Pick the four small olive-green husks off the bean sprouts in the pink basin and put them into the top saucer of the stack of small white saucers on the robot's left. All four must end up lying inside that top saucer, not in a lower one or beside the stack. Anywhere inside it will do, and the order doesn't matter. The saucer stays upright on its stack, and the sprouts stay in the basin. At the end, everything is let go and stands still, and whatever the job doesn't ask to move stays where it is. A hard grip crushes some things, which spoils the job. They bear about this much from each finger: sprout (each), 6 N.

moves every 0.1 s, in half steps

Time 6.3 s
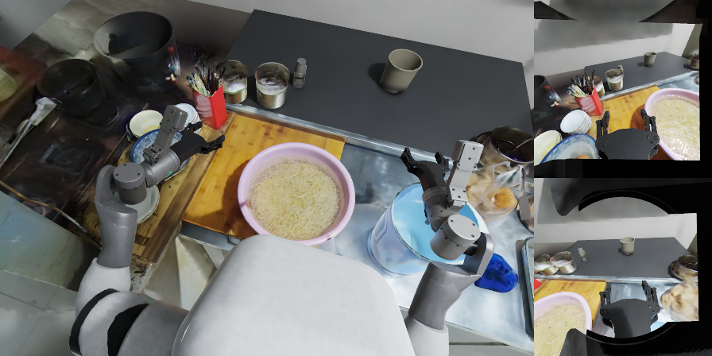C559 R602649363515526595599501484072e573675235 L463652381553528580583500444072e412670259

L530506496496500502460
L559510493495498503460
L550504493496502502460
L552504492496502502472
L561510492494500505484
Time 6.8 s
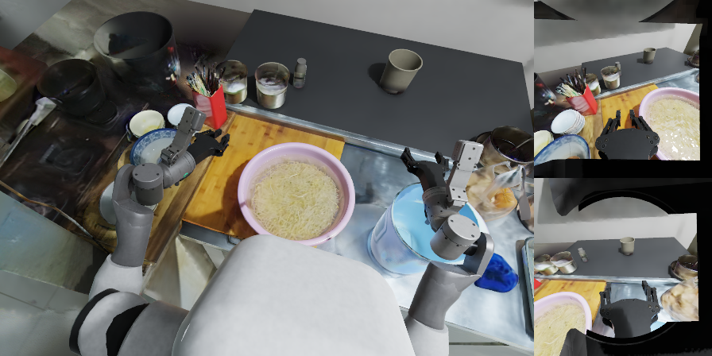C559 R602649363515526595599501484072e573675235 L471655380551533579584501446021e415672262

L575508489493502504494e522508531
L573508490493502504500e523506537
L573514490492504506500
L573510490492504506500
L572512491490504507500
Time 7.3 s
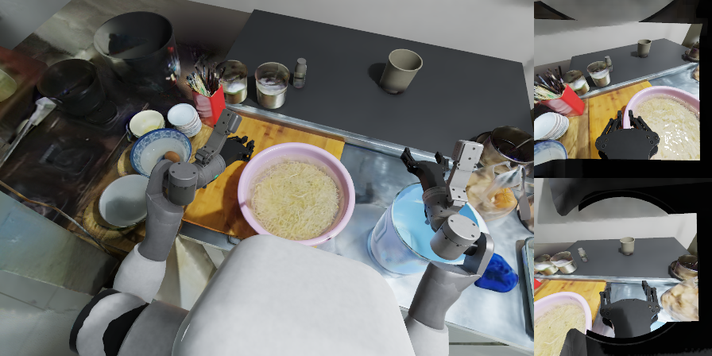C559 R602649363515526595599501484072e573675235 L490659377550543576583501445015e423674272

L576516491488504506500
L572516491488504506500
L570518492487506509500
L564524494487506513500
L561522496487506513500
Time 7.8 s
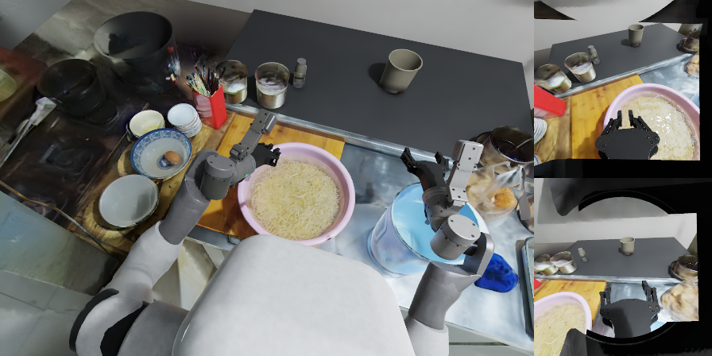C559 R602649363515526595599501484072e573675235 L508664374550555567581498441015e426670288

L562524493485508514500
L563528493483508515500
L554524495485508514500
L554526495481510516500e524452573
L555532494479512520500e529442579
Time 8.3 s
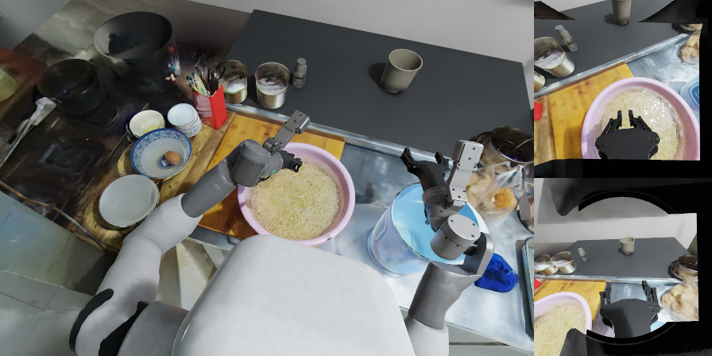C559 R602649363515526595599501484072e573675235 L522672371547572551576497435015e432661305

L549532500480512523500
L545532500478514522500
L539532498478516522500e529418571
L529532503479514524500
L520532503480514523500
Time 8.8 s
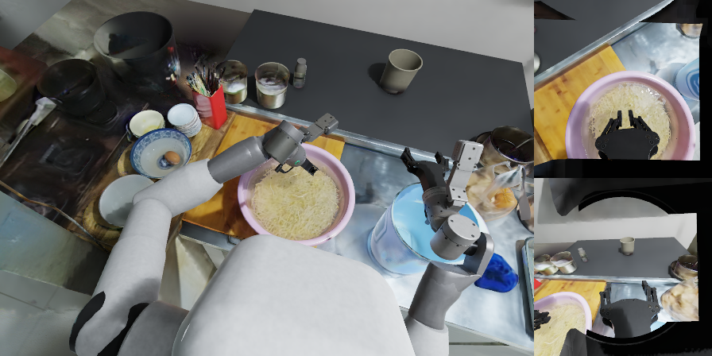C559 R602649363515526595599501484072e573675235 L533681369537589528567495426015e440642321

L516532501480514523500
L508530503481514525500e537374551
L504524507486514525500e544374538
L496514515494508519500
L496512511495508516500
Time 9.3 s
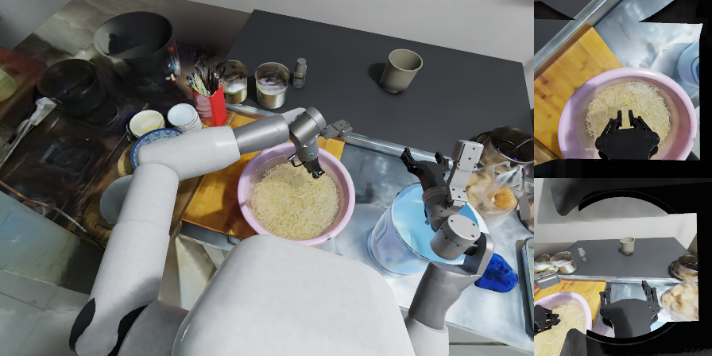C559 R602649363515526595599501484072e573675235 L536688367524597510559494419015e450618330

L497516504493508513500e543428505
L496512509496506513500
L492512511496506513500
L497512504493506513500e556446492
L493512508496506513500
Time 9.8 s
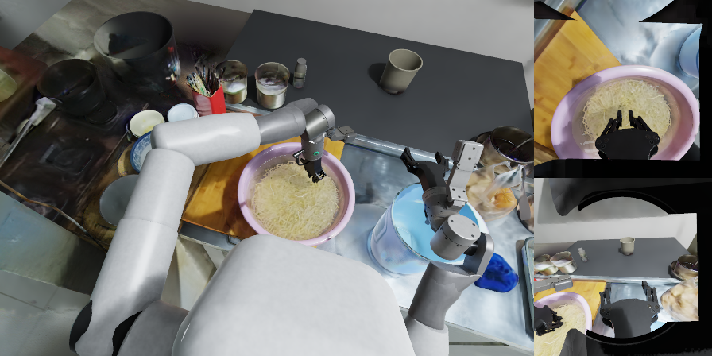C559 R602649363515526595599501484072e573675235 L536692366515599501554493416015e461605330

L493506513500504509500
L495502507e521478494
L498498505e512484496
L498498505
hold
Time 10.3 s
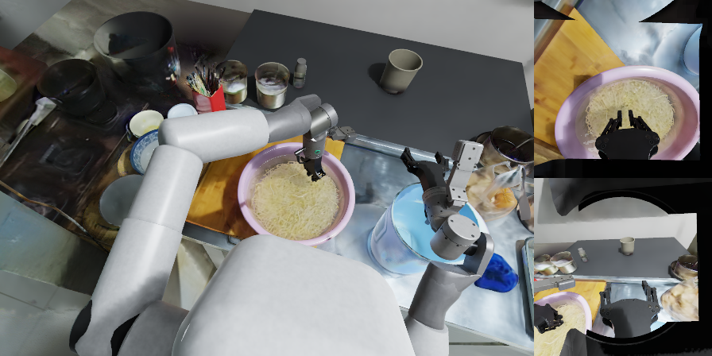C559 R602649363515526595599501484072e573675235 L535692367512599501553494415015e465601329

hold
hold
hold
L498516501
L499532503
L496540502
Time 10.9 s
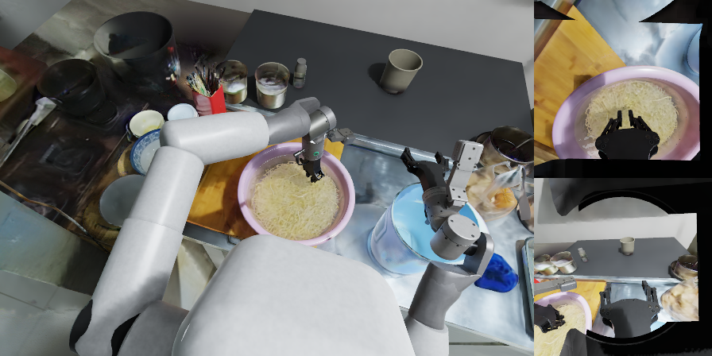C559 R602649363515526595599501484072e573675235 L535696368512599501553494415015e466602329

L500538500e518502495
L500526500e520494495
L496514504
L496510506
L496512506
